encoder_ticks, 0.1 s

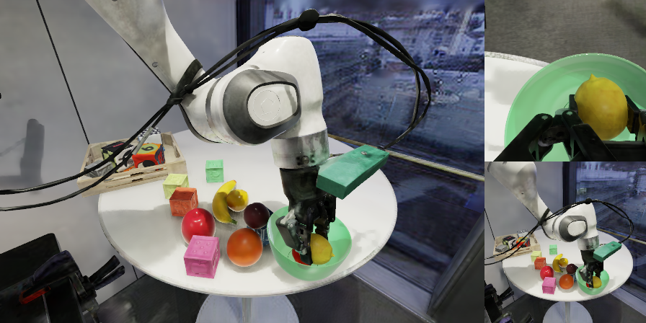R joints -5 26 -21 -118 -14 148 -97, 540 -305 63, -2 -31 -95, -100 6 1, 48. Camera 253 -419 400, 60 63 -48, 72 -69 -1
1990,2344,1813,702,1892,3733,940,48

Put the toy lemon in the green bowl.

1989,2377,1813,724,1892,3743,957,59
